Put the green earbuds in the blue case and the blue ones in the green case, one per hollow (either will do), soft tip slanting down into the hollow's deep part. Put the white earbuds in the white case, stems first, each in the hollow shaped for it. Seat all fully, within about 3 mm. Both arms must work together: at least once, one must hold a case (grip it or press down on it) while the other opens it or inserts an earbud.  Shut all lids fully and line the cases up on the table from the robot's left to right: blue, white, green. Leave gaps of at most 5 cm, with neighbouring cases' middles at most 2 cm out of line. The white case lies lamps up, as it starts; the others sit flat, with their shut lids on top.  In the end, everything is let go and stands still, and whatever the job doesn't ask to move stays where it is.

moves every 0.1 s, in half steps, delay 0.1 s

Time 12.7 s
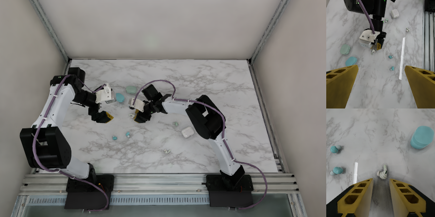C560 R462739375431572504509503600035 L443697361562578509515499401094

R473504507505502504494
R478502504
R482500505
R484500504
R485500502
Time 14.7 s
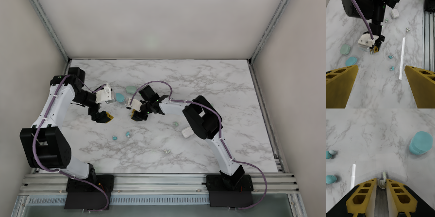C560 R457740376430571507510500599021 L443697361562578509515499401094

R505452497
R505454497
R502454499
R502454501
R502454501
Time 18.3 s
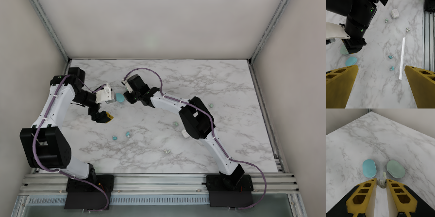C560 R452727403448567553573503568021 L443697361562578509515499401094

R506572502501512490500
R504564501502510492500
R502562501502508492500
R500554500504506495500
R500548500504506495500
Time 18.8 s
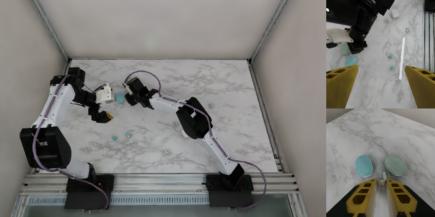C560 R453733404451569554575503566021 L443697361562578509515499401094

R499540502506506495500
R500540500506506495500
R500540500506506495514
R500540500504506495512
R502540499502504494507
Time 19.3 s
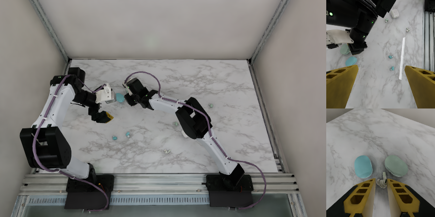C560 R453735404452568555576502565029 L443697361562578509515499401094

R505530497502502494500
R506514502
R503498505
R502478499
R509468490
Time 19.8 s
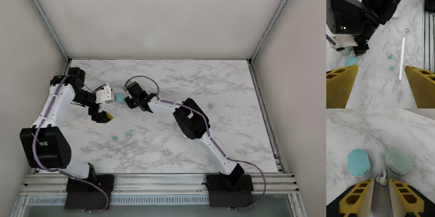C560 R454740404455569556577500563032 L443697361562578509515499401094

R514456481
R517440476
R516442480
R508442486
R504442493
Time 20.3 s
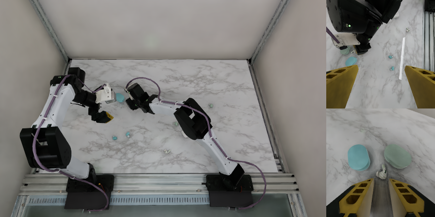C560 R456740402455570556577499563032 L443697361562578509515499401094

R504444493
R504442493
R501446496
R499458498
R499482498
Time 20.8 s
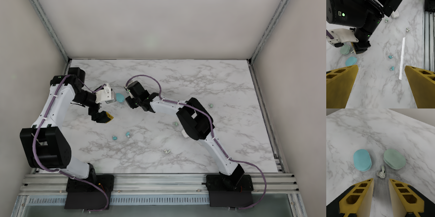C560 R456734401454569556577499563032 L443697361562578509515499401094

R499502496
R499510498
R498506499
R498504501
R498504501
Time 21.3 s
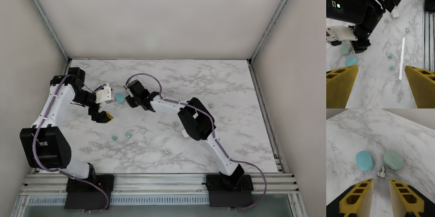C560 R456732401455569556577499563032 L443697361562578509515499401094

R498504501
R498504501
R498504501
R498504501
R498504501
R505504489501492498507
R516504475500482494507
R530502455499470489500
R538486442501460488500
R538462442505454491500
R537452444507450492500
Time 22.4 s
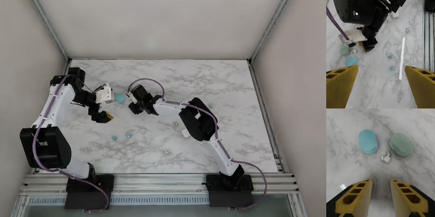C560 R461738392454576546567496574038 L443697361562578509515499401094

R540460443507448492500
R548476441503448488500
R554490437501448484500
R557494431499448481500
R559496426497446480500
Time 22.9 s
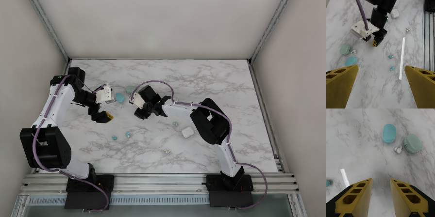C560 R467733380447578533541489591038 L443697361562578509515499401094

R562494422497446480500
R564496423495446480500
R565498419495448480500
R566500417494448479500
R568502416494448477500
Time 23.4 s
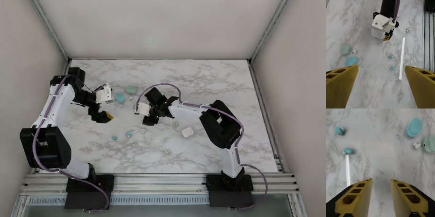C560 R475731368448583519512486598038 L443697361562578509515499401094

R569504414492446477500
R571504412492446477500
R572506409490446476500
R574504405490446476500
R574504405490448476500
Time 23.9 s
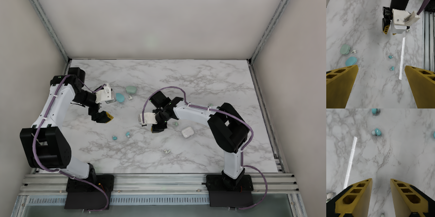C560 R485731355456590503477485596038 L443697361562578509515499401094

R573504400488446476500
R571504398488446476500
R568504401488450476500
R561504420487462480500
R556504429489468480500
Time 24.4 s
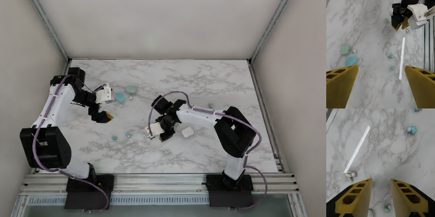C560 R493730342467594492448489585038 L443697361562578509515499401094

R553504438490472483500
R553504438490474483500
R548502449490480483500
R546504455490484483500
R546504457492486483500
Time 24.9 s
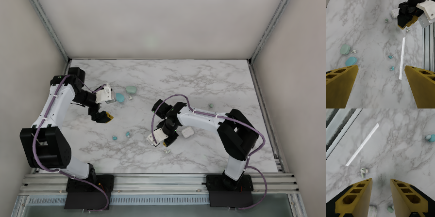C560 R496730336472595487436492576038 L443697361562578509515499401094

R546504457492486485500
R546502457492488485500
R545502459490488485500
R543504458490488483500
R540504462490490485500
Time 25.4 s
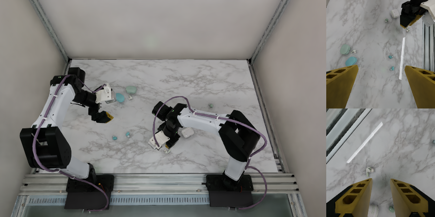C560 R499730333476596485430493571038 L443697361562578509515499401094

R539504467492494485500
R537504471491498487500
R537504473491498487500
R535502473491498487500
R535502473491498487500
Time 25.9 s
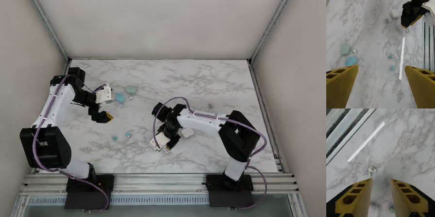C560 R500730332478596484428495569038 L443697361562578509515499401094

R530502475493498490500
R522502481494500492500
R514500489495500494500
R506500495
hold
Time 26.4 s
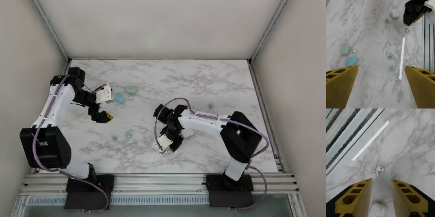C560 R504730329482597481427500569039 L443697361562578509515499401094

hold
R497500503
R497500503
R497500503
R497500503
R497500503
R497500503
R497500503
R497500503
R494516498501496502500
R489532495501494502500
R488542492501492502500
R488550490500492500500
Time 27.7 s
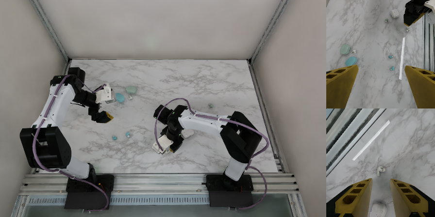C560 R504731328483597480427501568039 L443697361562578509515499401094

R490550493
R489548495
R491544495499498502495
R491542495501498502495
R492534498500500500494
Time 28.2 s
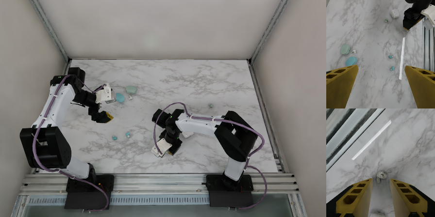C560 R503736327484597480425501566037 L443697361562578509515499401094

R492528498500500500495
R494524498
R494520500
R496520499
R496520499
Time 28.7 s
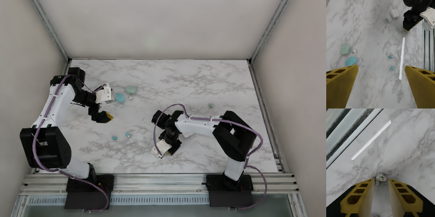C560 R502738326484597480424501565030 L443697361562578509515499401094

R499518498
R501512498
R500506500500502500495
R500502500500502500495
R500500500500502500494
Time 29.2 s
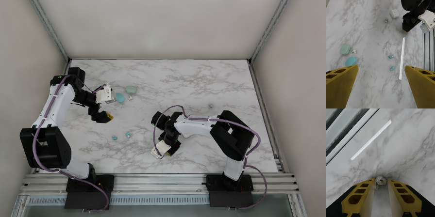C560 R502740326483597480424500565027 L443697361562578509515499401094

R502500499498502499494
R502500499498500499494
R502500499500500500494
R502500499500500500495
R502500499498500499495
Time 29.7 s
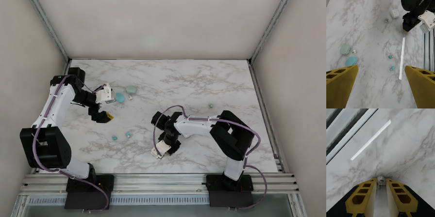C560 R502740326483597480424500565022 L443697361562578509515499401094

R502492499500500500507
R502484501
R502466501
R502448501
R502450501
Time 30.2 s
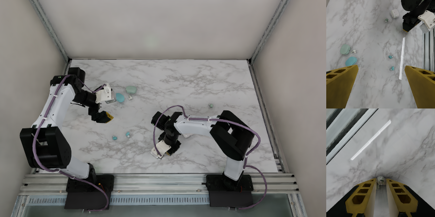C560 R502740326484597480424501565022 L443697361562578509515499401094

R499452502
R497458503
R497462503
R494464505
R494464507
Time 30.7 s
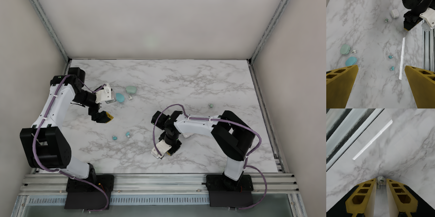C560 R503738325485597479424503565022 L443697361562578509515499401094

R494468507
R497480503
R502494501
R504502499
hold
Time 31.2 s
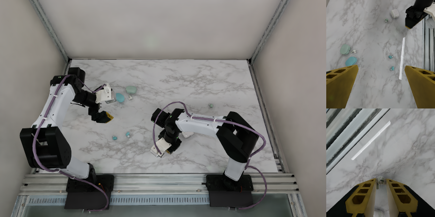C560 R502734326483597480424500565022 L443697361562578509515499401094

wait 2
R492500519500510500500
R485498537502518501500
R476498555504530501500
R472502569502538499500
R477516564502536494500
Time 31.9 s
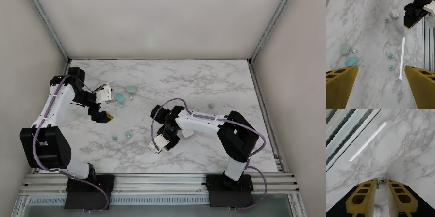C560 R499731331479596484429497571022 L443697361562578509515499401094

R481520557500534494500
R488530540500526494500
R492540533499522496500
R495548524499514496500
R493554523502510499500
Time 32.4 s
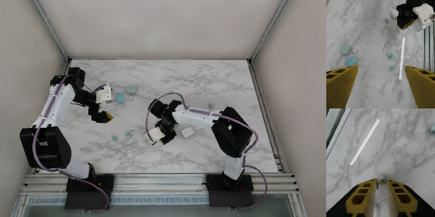C560 R496732338479597487441499581022 L443697361562578509515499401094

R492554521502508501500
R493554517502506501500
R499550512
R501544511
R501536511
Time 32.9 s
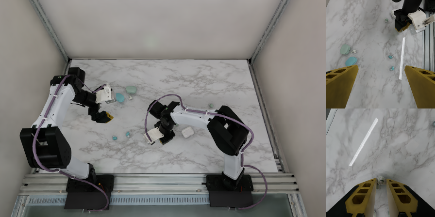C560 R495735339479597488443498582022 L443697361562578509515499401094

R502534509
R504534509501504498514
R504534509501504498512
R504530507501504498507
R501518504
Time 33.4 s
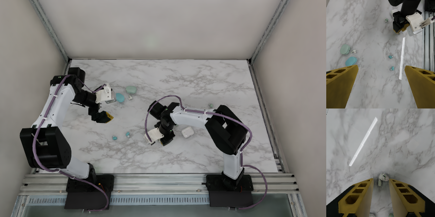C560 R495738340479597488443498582034 L443697361562578509515499401094

R497506503
hold
R502484501
R506468500
R508454500
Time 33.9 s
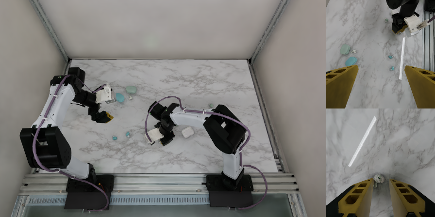C560 R495740341479597489445497583034 L443697361562578509515499401094

R510438503
R508440502
R504446501
R505454497
R502458499
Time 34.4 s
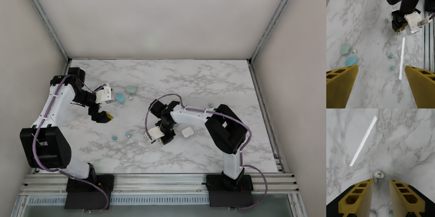C560 R496738341480597488446499584034 L443697361562578509515499401094

R501458498
R500458500
R499464502
R500478500
R502494499
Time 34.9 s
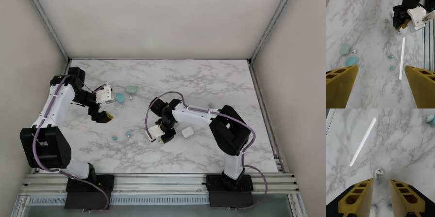C560 R496733341479597489446498584034 L443697361562578509515499401094

R503502497
hold
hold
hold
hold
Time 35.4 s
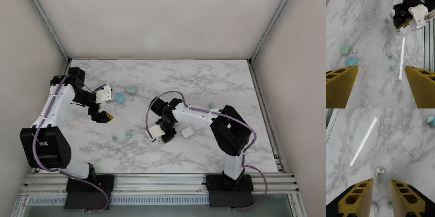C560 R497732341479597489445498583034 L443697361562578509515499401094

R506502502499510502540
R512502503501518504540
R522502502500534506528
R530502503501546511507
R527500508502554513500
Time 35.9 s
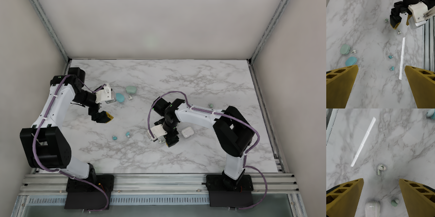C560 R499732341479597489448498586075 L443697361562578509515499401094

R523500513504558516500
R520502516504560516500
R520502516506560516500
R520502516506562516500
R522502519506562516500
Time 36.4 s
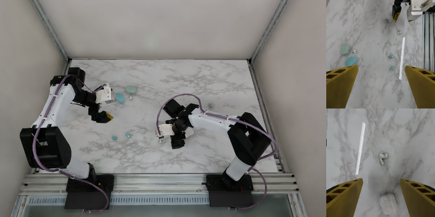C560 R507731341472596497477497597079 L443697361562578509515499401094

R521500521506562516500
R522502523506562516500
R522500523508562517500
R525500522508562517500
R524500524508562517500
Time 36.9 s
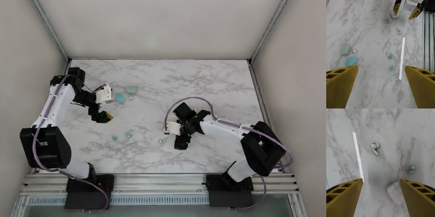C560 R515731341468594509515495599079 L443697361562578509515499401094

R524500526508564517500
R526500526508564515500
R528500525508564515500
R528498525508564517500
R530498525510564517500
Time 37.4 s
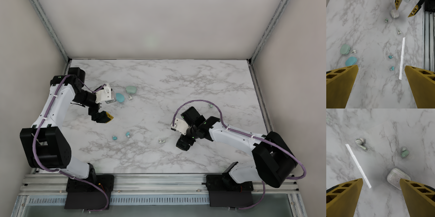C560 R522731342468592522547495588079 L443697361562578509515499401094

R530498525510564517500
R526498526510560515500
R517498526509548513500
R516500525509542513500
R514500523509538511500
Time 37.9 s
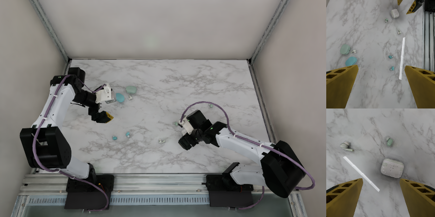C560 R528730343472591532572498570079 L443697361562578509515499401094

R515500521509536511500
R513498520509536511500
R515500521509534511500
R513500520509530511500
R509500519510526509500
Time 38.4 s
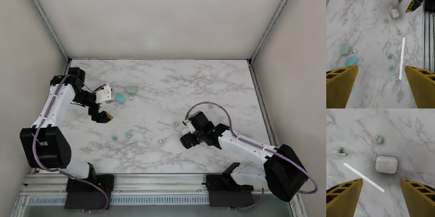C560 R531730343475590536581499558079 L443697361562578509515499401094

R503498520510520509500
R499498518510516507500
R497500518510512507500
R497500516511510505500
R496500515509508505500
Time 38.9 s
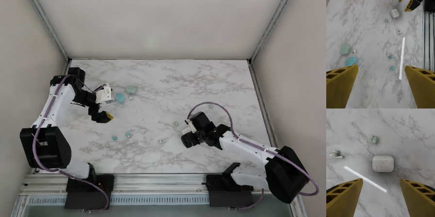C560 R533730344477589539586500551079 L443697361562578509515499401094

R494498515509506505500
R491494516508504507500
R493498510505502504500
R496498505
hold
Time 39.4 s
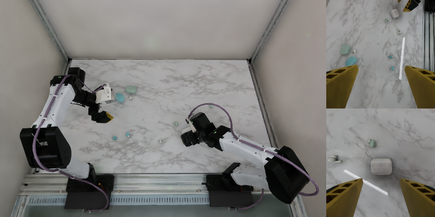C560 R533730346477587543588500547079 L443697361562578509515499401094

hold
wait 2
R499516504
R495530509
R494540513
R494542513
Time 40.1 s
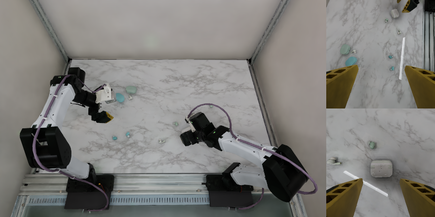C560 R533731347476587544588500547079 L443697361562578509515499401094

R491530516502496501493
R491524518501496502493
R491520516501496502489
R492520512500496500493
R494516507
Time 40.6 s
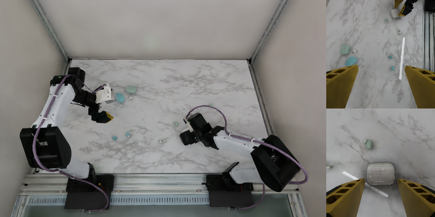C560 R532737349477587544589500546070 L443697361562578509515499401094

R496512501
R498508499498494499500
R499510498498494499500
R499510496498494499500
R499510496496494499500
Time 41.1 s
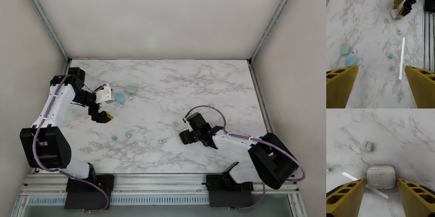C560 R531738351477586545589500546066 L443697361562578509515499401094

R501510496
R501506496
R499502498498498499492
R497500497499498502492
R498500499500500500484
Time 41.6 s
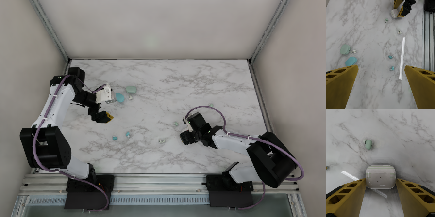C560 R531739350477587543588499548063 L443697361562578509515499401094

R498500499500500500484
R500500500500500500484
R498500499500500500492
R498500499500500500492
R501492498500500500492
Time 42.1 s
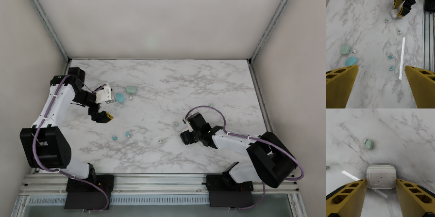C560 R531739350476587543587500548058 L443697361562578509515499401094

R502484499
R502466499
R501448498
R498450499
R497460503
R501478498
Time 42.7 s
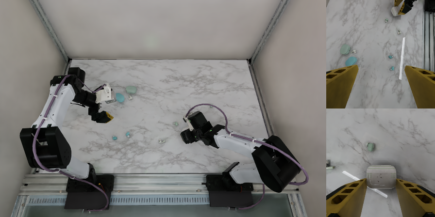C560 R531735350476587544588500548058 L443697361562578509515499401094

R502484499
R500482500
R499480504
R497480503
R496484505
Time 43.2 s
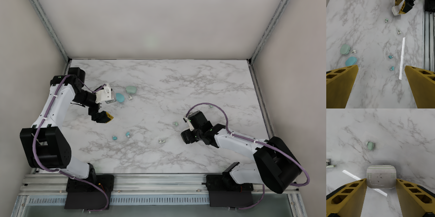C560 R532734350477588542588500548058 L443697361562578509515499401094

R499492502
hold
hold
hold
hold
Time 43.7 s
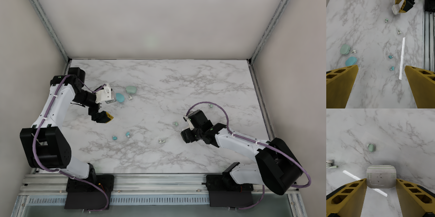C560 R532733350477587543588500548058 L443697361562578509515499401094

hold
R482494505507496506490 L500500500496490499460
R466490509511490512490 L502500501494482498460
R439484516519482520490 L506500500490468497460
R415476521528474527490 L508498502490458497460
R400476521533468530490 L509492505490452497460
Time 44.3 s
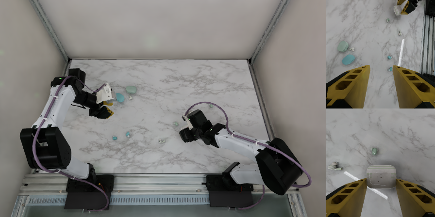C560 R528731351471584546586501551058 L444698361562578510523494403036

R398482520533466530490 L510490509492448498474
R399486518533466530490 L509492513490444497491
R396484520534464533490 L507494512490444497500
R394476519536464533490 L506492516490442497500
R392470519537464536490 L505492518490442497500
